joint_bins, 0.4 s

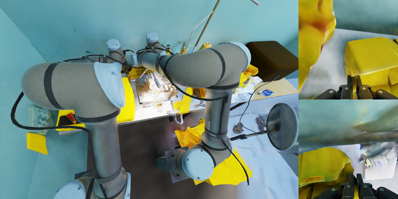R joints -75 -128 -83 -52 76 17, 755 -259 62, 19 -22 -96, -8 -98 21, 9. L joints -97 -131 -83 -45 79 -13, 723 -25 44, 18 -23 -96, 6 -97 24, 9. Camera 69 4 740, 46 -19 -86, -22 -97 10

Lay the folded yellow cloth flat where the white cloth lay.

128 128 128 128 128 129 77 128 128 128 129 128 130 82
